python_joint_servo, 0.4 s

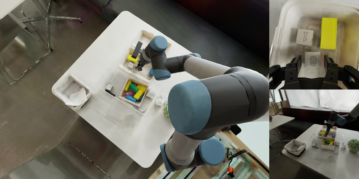R joints -209 -66 121 -151 -74 -57, 555 -78 42, 23 19 -96, 49 -87 -5, 42. Camera 274 197 945, 19 -16 -97, -64 -77 0
arm.servo_j([-3.649, -1.159, 2.115, -2.643, -1.293, -0.995])
arm.gripper.move(0.042)

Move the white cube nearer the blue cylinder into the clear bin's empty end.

arm.servo_j([-3.648, -1.159, 2.113, -2.643, -1.293, -0.994])
arm.gripper.move(0.002)
